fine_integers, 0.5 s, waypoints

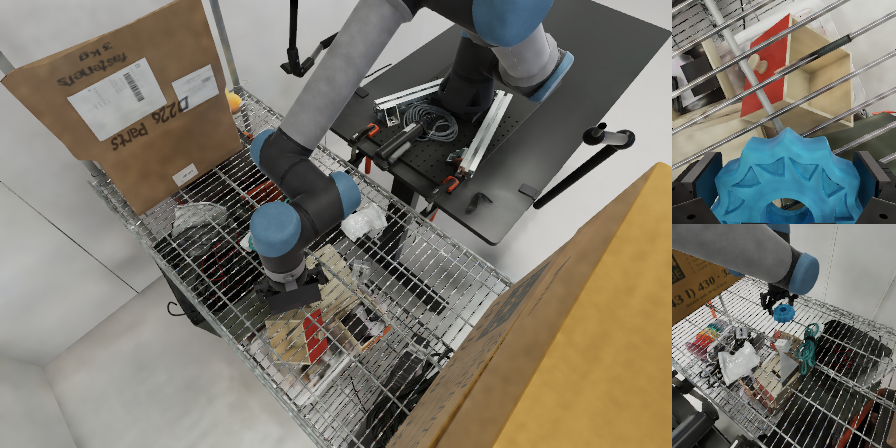R 735 38 29, 0 0 -100, 87 -50 0, 72. Camera 887 294 781, -40 -35 -85, -66 75 0
73469,3768,2933,-27184,-15689,-14,7173

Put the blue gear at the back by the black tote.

73514,3697,2538,-27196,-15678,-22,5138
